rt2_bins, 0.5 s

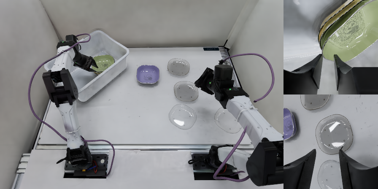R 344 -261 169, 79 2 -62, -28 -88 -39, 39. L 523 325 85, 32 -17 -93, 84 -41 36, 23. Camera -124 22 856, 51 2 -86, 0 -100 -2

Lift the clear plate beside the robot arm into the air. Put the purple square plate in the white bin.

0 104 106 118 147 140 109 137 115 103 165 130 126 137 183
